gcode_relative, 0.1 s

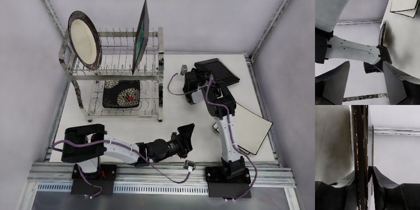R 552 -266 76, 84 -54 -12, 8 -9 99, 21. L 146 -122 193, 44 -89 -11, -4 10 -99, 59. Camera -176 8 968, 50 2 -87, 2 -100 0

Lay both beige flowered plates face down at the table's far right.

T1 G91 G1 X-1.3 Y3.2 Z-1.6 A1.3 B0.9 C0.3 S60.0
T2 G91 G1 X0.0 Y0.0 Z0.0 A0.0 B0.0 C0.0 S48.4
